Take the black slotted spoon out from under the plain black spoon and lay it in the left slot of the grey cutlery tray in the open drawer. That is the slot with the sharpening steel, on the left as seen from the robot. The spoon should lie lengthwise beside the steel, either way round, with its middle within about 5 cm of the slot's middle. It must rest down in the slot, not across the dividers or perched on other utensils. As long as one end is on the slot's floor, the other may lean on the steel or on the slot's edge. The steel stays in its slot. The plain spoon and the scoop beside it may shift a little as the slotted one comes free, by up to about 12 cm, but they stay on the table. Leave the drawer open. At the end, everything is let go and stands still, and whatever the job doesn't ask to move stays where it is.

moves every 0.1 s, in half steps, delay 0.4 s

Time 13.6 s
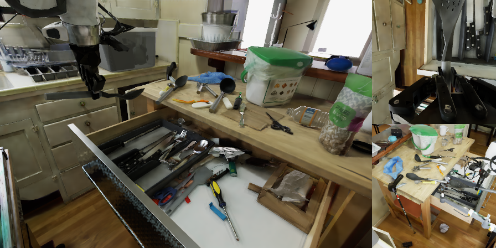C527 R427554397488597521573524436019e349443316

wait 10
R504500501
R504500501
R505498503
R503498503
R503498503
R508528507493502504490
R512558510484502510490
R515584511477502515490
R517572511480504512490
R527578519480504512490
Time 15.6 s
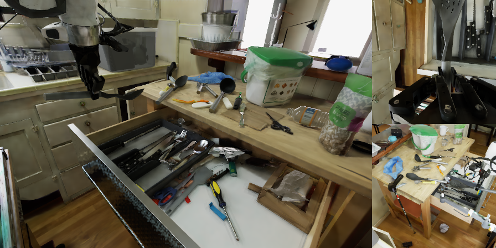C527 R426554397487597521573524435019e350442318

R532580524482506510490e591496601
R533586530482506510490e600504605
R542586542485506507490
R548584553491506504490
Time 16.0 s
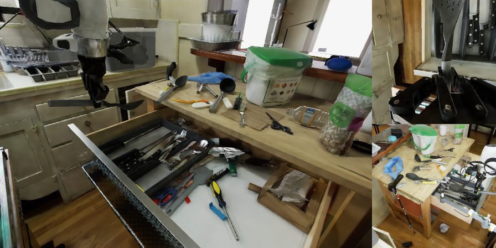C527 R427563398481597514572523434019e357441325

R556580560495506503490
R559572563500506498490
R561566567503506495490
R562562569507504492490
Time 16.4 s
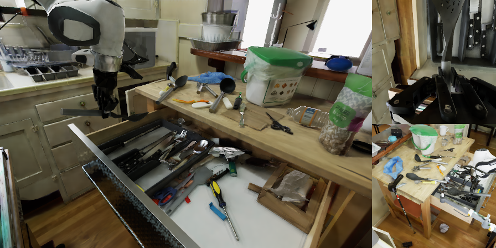C527 R432576402477597507570521432019e371441339

R543544550505502495490
R541548547510502492490
R540556545517502486490
R540560545519500484490
